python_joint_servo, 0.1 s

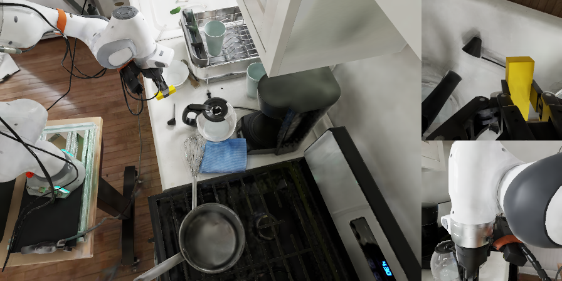R joints -17 -15 48 -143 5 139 3, 418 228 116, 14 -5 -99, -42 90 -11, 28. Camera 536 -408 958, 4 44 -90, 99 -10 0
arm.servo_j([-0.296, -0.270, 0.844, -2.505, 0.080, 2.429, 0.047])
arm.gripper.move(0.028)

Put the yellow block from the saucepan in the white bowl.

arm.servo_j([-0.370, -0.131, 0.968, -2.434, -0.106, 2.460, 0.249])
arm.gripper.move(0.000)
